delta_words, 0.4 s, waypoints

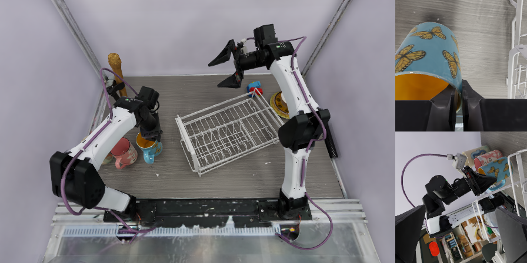R 56 529 540, -90 40 15, 37 91 -21, 89. L -183 717 377, 6 97 24, 98 -10 17, 6. Camera 856, -2 87 49, 100 2 0

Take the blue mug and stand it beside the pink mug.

L left 6 down 1 near 9 tipnear 3 cw 3 tipleft 4 close 6
